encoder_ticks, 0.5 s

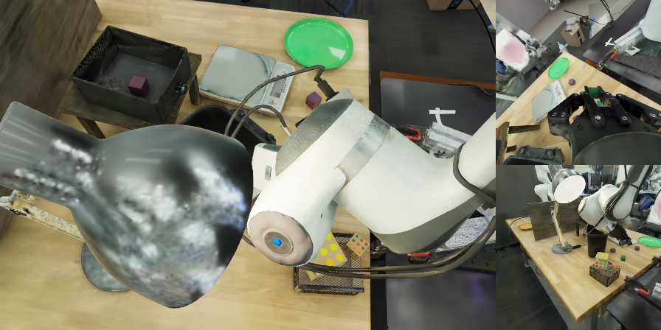R joints -1 14 23 -143 -43 108 17, 319 -19 132, -28 -75 -60, -68 60 -43, 25. Camera 439 331 691, 4 -44 -90, -99 -13 2
2039,2211,2304,419,1563,3271,2238,25

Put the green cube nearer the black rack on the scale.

1961,2187,2226,396,1558,3325,2221,0
